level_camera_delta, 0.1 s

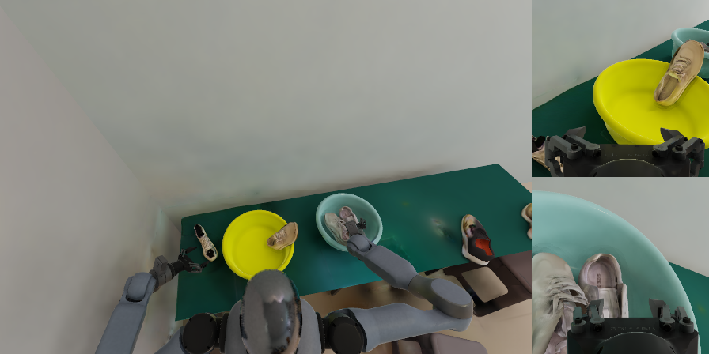R 480 1149 581, 31 61 73, 85 -52 7, 62. L -327 1047 363, 56 58 60, 77 -9 -63, 103. Camera 1304, -2 78 62, 100 3 0

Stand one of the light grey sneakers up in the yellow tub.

R506513511500500500472 L500500500500500500499
